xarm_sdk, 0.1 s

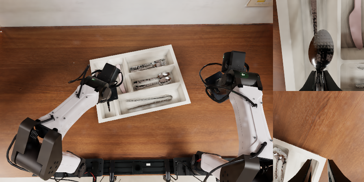R 290 -302 179, 27 -7 -96, -86 -46 -21, 20. L 302 137 94, 25 6 -97, 18 -98 -1, 10. Camera 23 4 882, 35 0 -94, -1 -100 0
right.set_servo_cartesian([290.0, -301.5, 178.9, -167.7, -10.8, -64.1])
right.set_gripper_position(184)
left.set_servo_cartesian([301.5, 136.8, 94.2, -179.3, -15.1, 10.0])
left.set_gripper_position(91)

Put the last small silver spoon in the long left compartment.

right.set_servo_cartesian([284.0, -297.6, 181.0, -166.3, -10.4, -63.4])
right.set_gripper_position(192)
left.set_servo_cartesian([302.6, 143.7, 111.2, -179.5, -18.6, 11.1])
left.set_gripper_position(0)
